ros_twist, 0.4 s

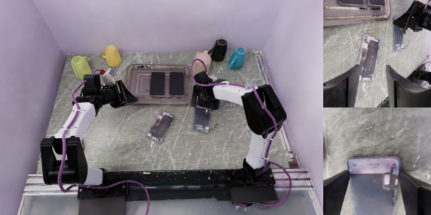R 358 -171 18, 41 -11 -91, -25 -97 1, 77. L 328 164 167, 49 -70 -52, -22 -67 71, 41. Camera -187 61 965, 51 -2 -86, -7 -100 -2

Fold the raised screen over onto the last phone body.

right_twist: {linear: {x: -0.001, y: 0.015, z: 0.100}, angular: {x: 0.11, y: -0.07, z: -0.04}}
right_gripper: {position: 0.036}
left_twist: {linear: {x: 0.000, y: 0.000, z: 0.000}, angular: {x: 0.00, y: 0.00, z: 0.00}}
left_gripper: {position: 0.040}
